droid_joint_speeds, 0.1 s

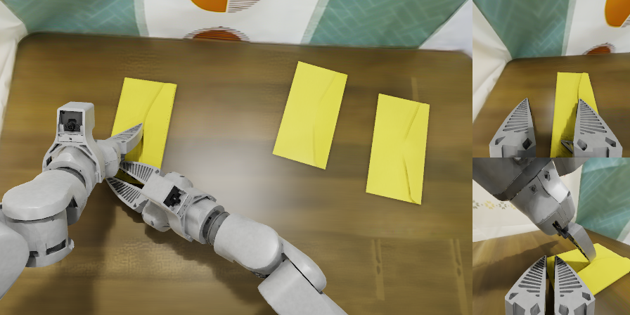R joints -60 1 -34 -87 -3 -28 19, 434 235 20, 57 72 -39, 78 -62 0, 18. L joints 39 46 31 -100 -81 59 38, 524 242 33, 64 -6 -77, -17 -98 -6, 119. Base. Camera 222 64 762, 27 -8 -96, -15 -99 4

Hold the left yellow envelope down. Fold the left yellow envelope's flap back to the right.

[0.00, 0.00, 0.00, 0.00, 0.00, 0.00, 0.00, 0.85, 0.00, 0.05, 0.00, 0.02, 0.00, -0.01, -0.08, 0.01, 0.000, 0.000, 0.00]
